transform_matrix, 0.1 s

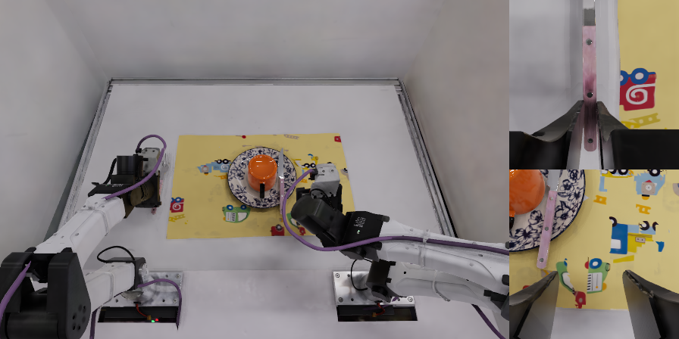R 196 -143 121, 82 7 -57, 10 -99 2, 59. L 243 299 51, 53 -2 -85, -2 -100 0, 12. Camera -111 12 851, 49 0 -87, 0 -100 0
right matrix: 0.562 0.098 0.821 0.196 0.073 -0.995 0.069 -0.143 0.824 0.021 -0.567 0.121; gripper: 0.059
left matrix: 0.848 -0.024 0.530 0.243 -0.019 -1.000 -0.015 0.299 0.530 0.003 -0.848 0.051; gripper: 0.012

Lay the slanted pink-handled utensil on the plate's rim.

right matrix: 0.671 0.183 0.718 0.189 0.140 -0.983 0.119 -0.157 0.728 0.021 -0.686 0.132; gripper: 0.060
left matrix: 0.801 0.052 0.596 0.277 0.043 -0.999 0.030 0.267 0.597 0.001 -0.802 0.075; gripper: 0.000
